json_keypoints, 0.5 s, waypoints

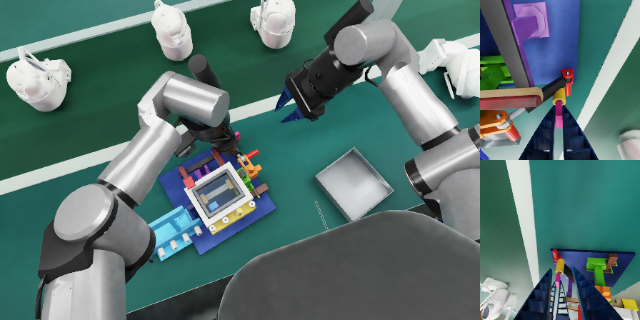R 469 -199 147, 10 45 -89, -97 -16 -19, 28. L 467 -59 105, 5 -22 -97, 98 17 1, 9. Camera 144 23 878, 31 -11 -94, -33 -95 0
{"right": {"points": [457.0, -253.2, 253.1, 491.9, -195.2, 151.1, 445.3, -202.8, 142.1]}, "left": {"points": [461.7, -32.8, 222.5, 481.5, -56.5, 105.6, 453.3, -61.5, 105.4]}}

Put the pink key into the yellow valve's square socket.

{"right": {"points": [457.1, -253.1, 252.7, 491.7, -195.1, 150.7, 445.5, -202.7, 141.8]}, "left": {"points": [461.8, -33.9, 220.7, 487.7, -55.5, 103.7, 447.1, -62.4, 103.2]}}
